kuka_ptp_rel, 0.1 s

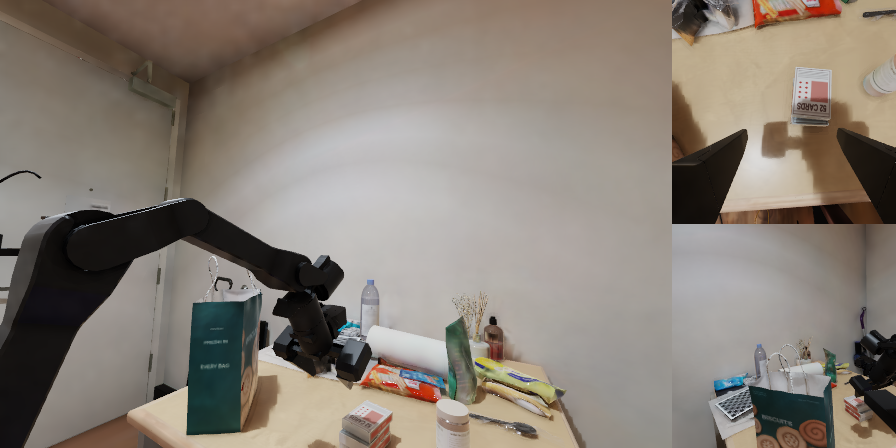R joints -11 106 84 -36 0 0, 462 -92 146, 53 -10 -84, -19 -98 0, 81. Camera -38 -298 387, 92 37 10, 37 -93 3

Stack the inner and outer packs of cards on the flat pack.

PTP_REL {A1 1.32, A2 -3.92, A3 -1.30, A4 -1.69, A5 -0.02, A6 0.08}
GRIP(82.0)
